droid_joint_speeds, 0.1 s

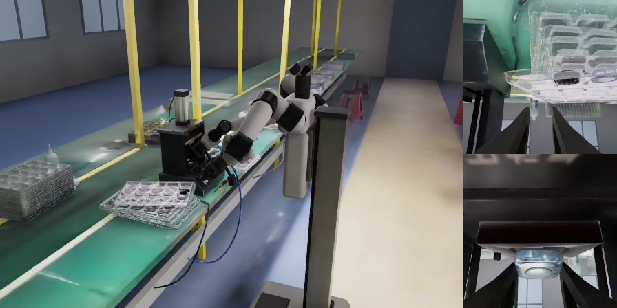R joints -35 40 -50 -102 -99 -23 -49, 563 -112 126, 71 -1 -71, 1 100 1, 38. L joints -34 66 -77 -139 -104 1 -68, 375 97 144, 69 5 -72, -8 100 0, 21. Camera -353 1619 867, 35 -87 -34, -93 -37 0

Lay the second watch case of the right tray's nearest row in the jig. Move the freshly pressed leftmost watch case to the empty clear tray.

[0.03, -0.01, -0.02, 0.00, -0.04, 0.03, 0.00, 0.64, 0.00, 0.01, -0.03, -0.02, 0.00, -0.02, 0.03, 0.89]
